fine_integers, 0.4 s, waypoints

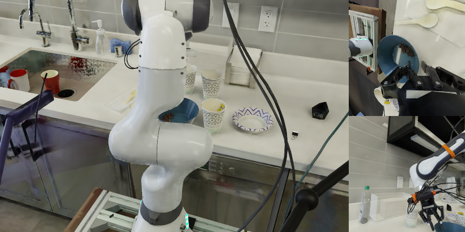R 474 121 57, -41 -11 -90, 87 24 -43, 41. Camera -589 -246 790, 76 27 -58, 33 -94 -1
47408,12143,5746,-17165,-22483,5040,4071

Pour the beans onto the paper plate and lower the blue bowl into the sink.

47715,12183,5522,-17243,-22525,4963,4101
